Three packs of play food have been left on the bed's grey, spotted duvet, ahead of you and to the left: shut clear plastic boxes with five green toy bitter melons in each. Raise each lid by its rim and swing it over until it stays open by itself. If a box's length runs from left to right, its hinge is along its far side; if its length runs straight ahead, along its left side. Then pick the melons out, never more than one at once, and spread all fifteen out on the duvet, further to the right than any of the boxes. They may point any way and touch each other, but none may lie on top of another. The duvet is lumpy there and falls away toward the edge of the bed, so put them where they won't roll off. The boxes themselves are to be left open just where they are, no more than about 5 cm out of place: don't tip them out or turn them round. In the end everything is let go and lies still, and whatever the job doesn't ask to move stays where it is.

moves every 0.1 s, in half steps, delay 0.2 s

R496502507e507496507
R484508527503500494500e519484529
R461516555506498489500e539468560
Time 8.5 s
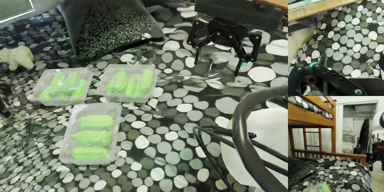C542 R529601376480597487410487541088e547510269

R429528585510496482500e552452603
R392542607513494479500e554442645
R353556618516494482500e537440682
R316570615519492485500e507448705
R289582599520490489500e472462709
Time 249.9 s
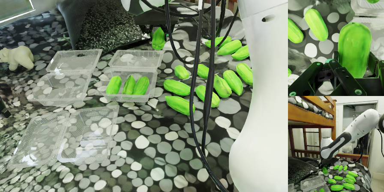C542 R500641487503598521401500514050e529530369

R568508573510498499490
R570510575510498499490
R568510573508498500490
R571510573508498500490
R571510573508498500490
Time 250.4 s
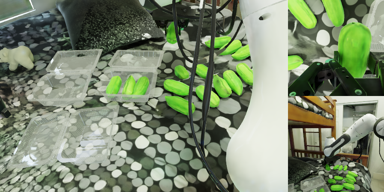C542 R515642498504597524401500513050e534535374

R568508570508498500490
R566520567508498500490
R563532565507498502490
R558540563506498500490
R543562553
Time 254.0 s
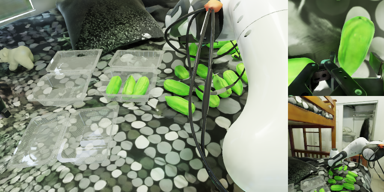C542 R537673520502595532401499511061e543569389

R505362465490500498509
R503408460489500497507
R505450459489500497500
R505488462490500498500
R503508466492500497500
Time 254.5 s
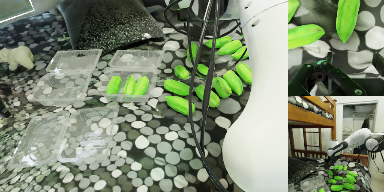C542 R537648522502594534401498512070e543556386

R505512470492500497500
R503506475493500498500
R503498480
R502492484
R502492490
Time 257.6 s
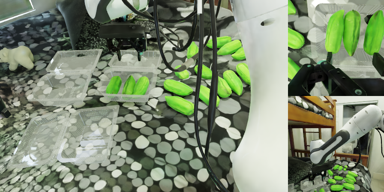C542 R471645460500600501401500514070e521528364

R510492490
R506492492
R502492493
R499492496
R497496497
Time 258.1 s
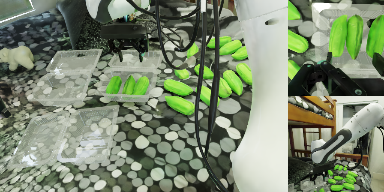C542 R473644457501600500401501515070e522526362

R496498499
R496502501
R497504503
R499504504
R499502504
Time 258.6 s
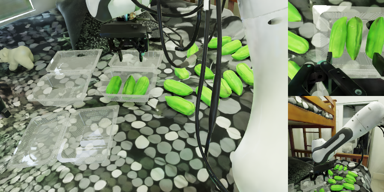C542 R473643456500600500401500515070e523525361

R497502506
R497502506
R499502504
R497502503
R499504501
R509528497500504506477
R521552493501510513477
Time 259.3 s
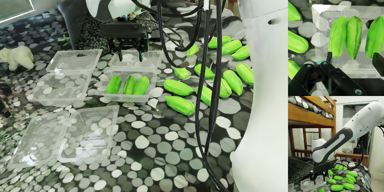C542 R472643457500600500401500515070e523525361

R530572488501516518480
R534582484503518523490
R529586483503514520500
R521586485501508516500
R506586489500504511500
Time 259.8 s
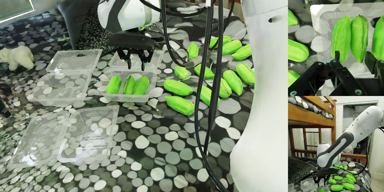C542 R477653456492600503403492523047e525526363

R493586496498500507500
R487574501
R486564505
R486546511
R486532514
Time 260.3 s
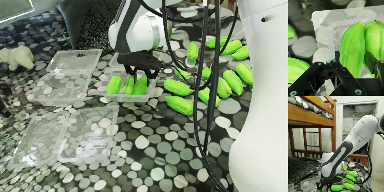C542 R479669453488599504404488526047e526530368

R487518515
R491516514
R493514513
R494514511
R496512510
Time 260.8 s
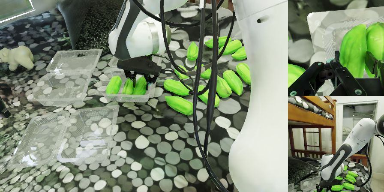C542 R478672453488599504404487526047e525533369

R498510507
R501506504
R501506501
R501504499
R503504497
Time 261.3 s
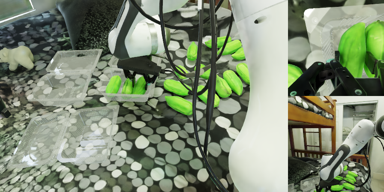C542 R477673455486599504404485525047e524535371

R503504497499500499460
R503504497499500499460
R503504497499500499460
R503504497499500499460
R503504497499500499460
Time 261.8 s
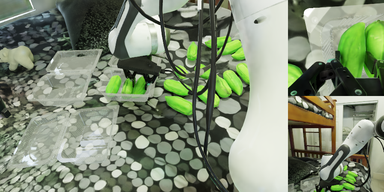C542 R477674455486599504404485525046e524535371

R503504497
R503504497
R503504497
R503504497
R503498497
R503494497
R504480496
R504468496
R504438496
R503408494
R502380493
R502362490
R504388485
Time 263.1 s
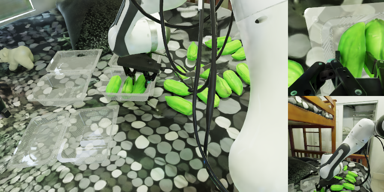C542 R477670456486599504404485525046e525533370

R506420480
R507454476
R509474475
R509478475
R509476477
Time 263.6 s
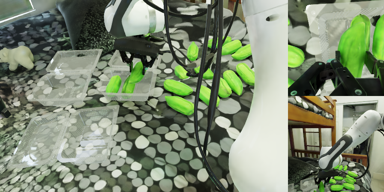C542 R476657457485599504404485524046e527527365

R507474482
R506476486
R504484490
R503492494
hold
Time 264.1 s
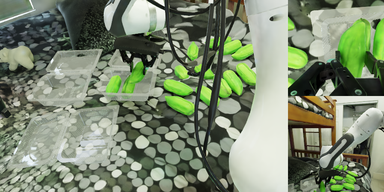C542 R477655455486599503404486524046e527525363

R500506503
R500506506
R498506507
R498506507
R498506507
R498506507
R498504507
R497504506
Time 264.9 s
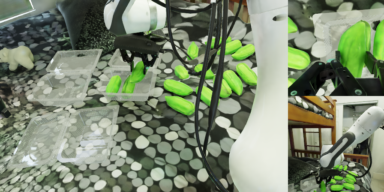C542 R478654454486599503404486525046e527524362

R497504506
R496502507
R496500507
R496500507
R499500504
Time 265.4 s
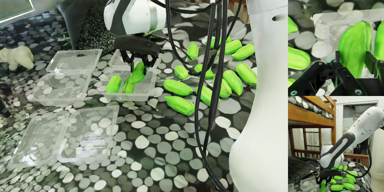C542 R478654454487599503404487525046e527524362

hold
hold
hold
R527488505501498499490
R555478508501494499490
R564474508501492499490
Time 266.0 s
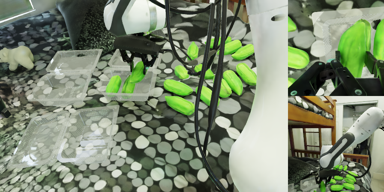C542 R478654455487599503404486525046e527525363

R582474507501488499490
R593478499501486499490
R596482490500484497490
R601486486500482497490
R602486485501482496490
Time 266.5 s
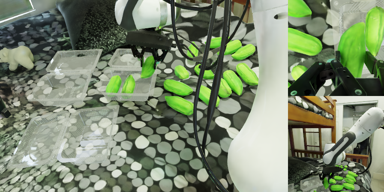C542 R489653460488599505403487522046e531524363

R598486486503482497490
R598486486503482497490
R598486489503482497490
R595486489504482499490
R596486490504482499490
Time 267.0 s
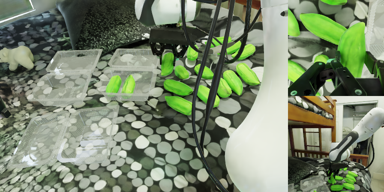C542 R507653461490599505402490515046e537522363

R598486492504482499490
R592486491504482499490
R593488493504482499490
R593488493506482497490
R591488493506482497490
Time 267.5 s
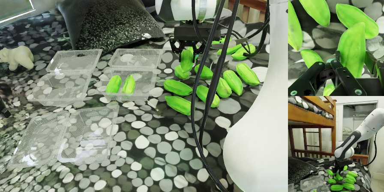C542 R525652463492600505401491507046e543521363

R592488494506482497490
R592488494506482497490
R591488496504482499490
R592488497507482499490
R593488499507482499490
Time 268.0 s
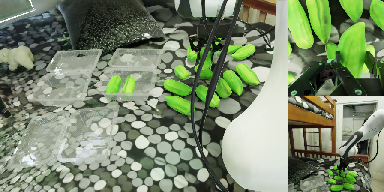C542 R541652465493600506400493500046e548521364

R588488501507482499490
R589490503504482499490
R589490506506482497490
R586490508504482499490
R589494511504482499490
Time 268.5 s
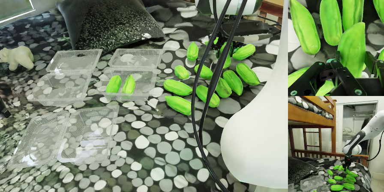C542 R560652466495600508400496491046e554521364

R592498514504482499490
R588500513504482499490
R589508514504482499490
R589512514504482499490
R585516515503482500490
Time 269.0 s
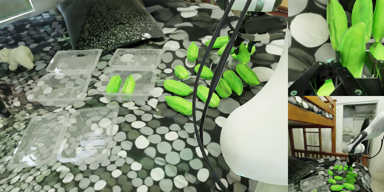C542 R577651468496599510401498483046e560522364

R573538515503484500490
R561560514503486500490
R546570513501488501490
R528572515504492501490
R515566516504494501490
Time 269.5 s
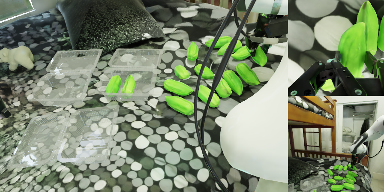C542 R592656469497599510403500477046e565527367

R504554516504494501490
R500544514506494503490
R501530513506494503490
R500520511506494503490
R500500500500500500490
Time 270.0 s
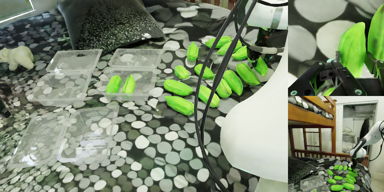C542 R595667470498600510403500476046e568533372

hold
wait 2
R499500499500500500514
R499500499500500500511
R499500499500500500511
R499500499500500500505
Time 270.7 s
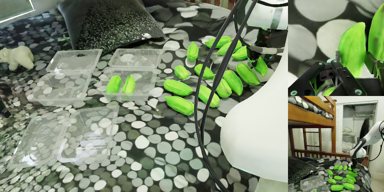C542 R595667470498599510403500476046e568534373

hold
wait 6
R501466499
R500434500501498501500
R501402501503496503514
R500380497501494504514
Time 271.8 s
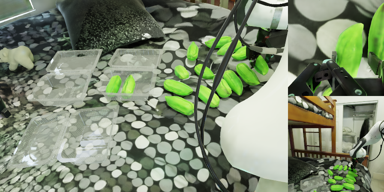C542 R595667470498599510403501476057e568533372

R499404490500494503512
R499436484499496504500
R497472480497496503500
R497492477497496503500
R499498479497496503500
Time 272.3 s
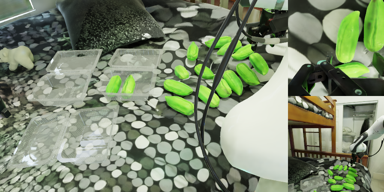C542 R595651473498599513403501475071e567527367

R499496482497496503500
R500492486
R499490490
R496490496
R494492497
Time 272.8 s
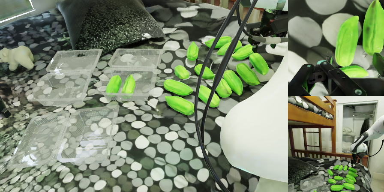C542 R596652471498599511403501474071e567526367

R494498500
hold
hold
hold
R501502504
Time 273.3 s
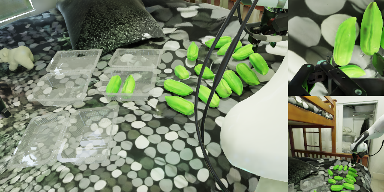C542 R595651470497599511404500473071e567525365

R501502504
R501502504
R501502504
R501502504
R501502504
R493502507e499502504
R473500512500502500500e491504506
R445500520499504501500e481504510
R408498528497508503500e467504512
R371496536494514503500e452506516
R338492540494518503500e440508519
R314490538493522501500e429508519
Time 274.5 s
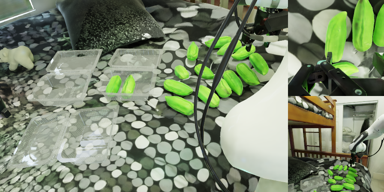C542 R587651472495599511403498474071e564525366

R297490532492524500500e423510519
R286490524490524498500e418512516
R281492512490526496500e415514513
R278492501490526493500e412516510
R278494490492526491500e411516506
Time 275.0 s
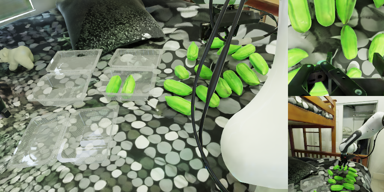C542 R547648476492599507401493485071e551525368

R281494478492528491500e409518502
R290494467492528489500e411518497
R304494459493526487500e415518493
R322496455496526487500e421518490
R344496454497524486500e428516489
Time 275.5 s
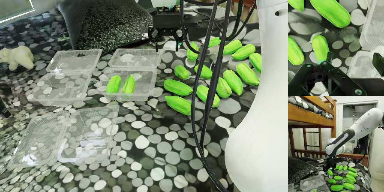C542 R501645470493600502400493499071e535526366

R368498456499522487500e437516489
R393500465499520487500e446516491
R423500475500516489500e458516494
R455504491503512489500e469514497
R484506504503510489500e480512503
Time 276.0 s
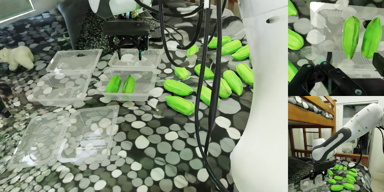C542 R470643458495600499401495510071e524526363

R503506511503508489500
R510506516503506492500
R508506514503506492500
R507506513503504492500
R507506513503504492500
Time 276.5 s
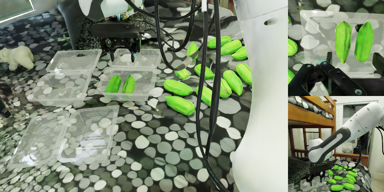C542 R465643456496600499401497513071e521527362

R503506511502504493500
R500506508
R499504504
hold
hold
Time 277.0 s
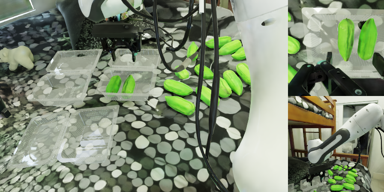C542 R466644458500600500401500515071e520528363

hold
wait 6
R504526496503498511492
R509554497504498521492
R511580497505496531494
R513596496505496537500
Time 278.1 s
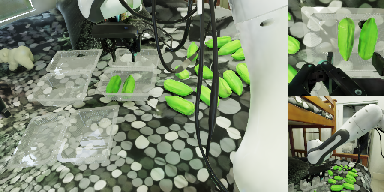C542 R466644458500600500401500516069e520529363

R509600497505496534500
R501598499505498528500
R489594500505498520500
R477592503505498514500
R473576504504498510500
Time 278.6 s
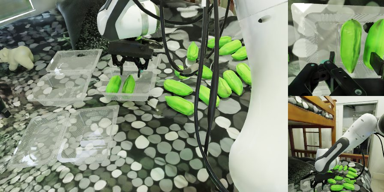C542 R469662457484599501402484515063e524533369

R473562507504498510500
R477542514506500509500
R479530518506500509500
R483516517506500509500
R484508515506500509500
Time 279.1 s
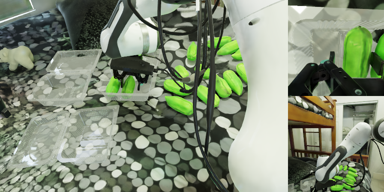C542 R467675456483598501403483514063e523540373

R486504514506500509500
R487502513504500507500
R487502513504500507500
R489502511504500507500
R490504510504498507500
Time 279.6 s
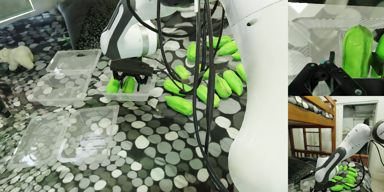C542 R467676457482598501403482514063e522541374

R494504506
R497502503
hold
R501498501500500500460
R501498501500500500460
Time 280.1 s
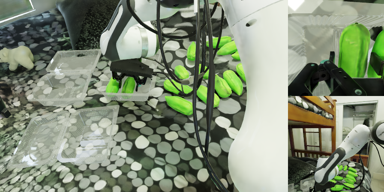C542 R465677458479598503403479513063e522542375

R501498499500500500460
R501498499499500499460
R501500499499500499460
R501500499499500499460
R501500499499500499460
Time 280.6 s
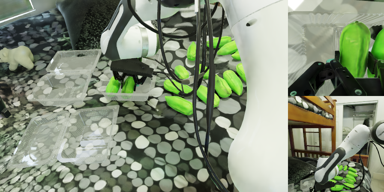C542 R465677458479598503403478513047e523542375

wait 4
R501494496
R501490496
R501476496
R503464494
R503432494
R503404492
R506384489
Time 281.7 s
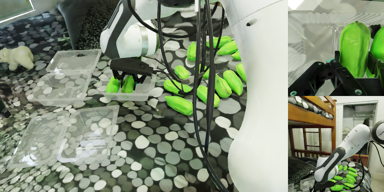C542 R465675459478598503403478513047e523541374

R509374486
R512408480
R514444478
R517478475
R517496475497504497490
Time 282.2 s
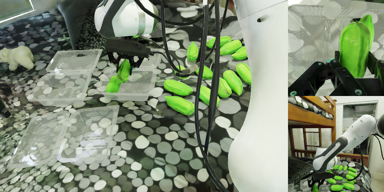C542 R463657461478597503403478511047e525533370

R517500478497506497490
R514496480
R512492486
R509490492
R506490497
